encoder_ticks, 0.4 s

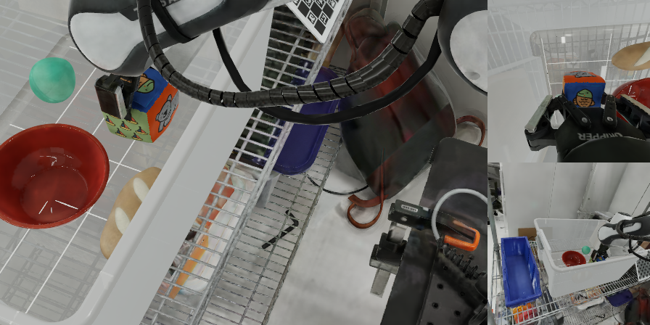R joints -8 58 -4 -73 6 135 -15, 739 -145 60, 4 0 -100, 0 100 0, 73. Camera 344 366 813, 24 -52 -82, -91 -42 0
1958,2711,1998,1212,2119,3580,1882,73

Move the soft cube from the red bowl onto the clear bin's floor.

1959,2711,1997,1213,2120,3579,1882,88
